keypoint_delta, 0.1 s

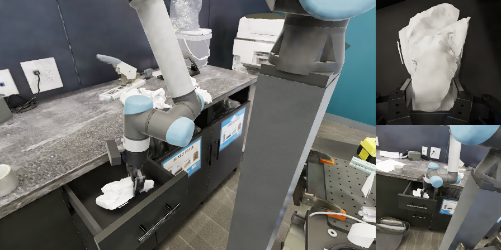R -178 517 470, -16 98 -9, -47 0 88, 51. Camera 422, 0 52 85, 100 0 0

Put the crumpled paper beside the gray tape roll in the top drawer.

R499523500481501535518500466
